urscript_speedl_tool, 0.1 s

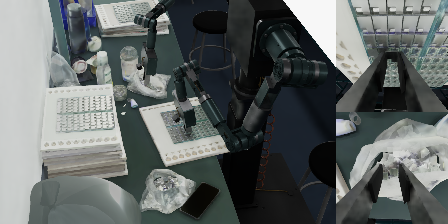R -100 1244 1846, -13 99 -3, -20 1 98, 24. L 83 1258 1511, 16 99 6, -29 -1 96, 16. Camera 1306, 0 61 79, 100 0 0

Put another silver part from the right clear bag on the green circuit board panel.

speedl(in_tool([-0.007, 0.008, 0.010, 0.00, 0.00, 0.00]), a=5) # right
rq_move(178) # right
speedl(in_tool([-0.004, -0.002, 0.017, 0.00, 0.00, 0.00]), a=5) # left
rq_move(218) # left
